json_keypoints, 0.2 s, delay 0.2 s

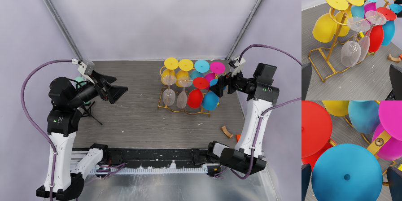R 276 -295 346, 71 53 -46, 58 -81 -4, 87. L 203 151 465, 63 -77 -4, -73 -61 31, 87. Camera -162 11 973, 49 2 -87, -1 -100 -3
{"right": {"points": [190.6, -358.6, 401.3, 245.1, -251.4, 348.6, 307.1, -338.4, 344.2]}, "left": {"points": [127.3, 243.7, 470.3, 164.5, 118.2, 481.7, 242.1, 183.7, 448.2]}}

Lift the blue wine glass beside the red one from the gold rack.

{"right": {"points": [190.3, -358.5, 401.5, 252.8, -262.0, 348.3, 299.4, -328.5, 344.6]}, "left": {"points": [127.3, 243.7, 470.4, 164.5, 118.2, 481.8, 242.1, 183.7, 448.3]}}
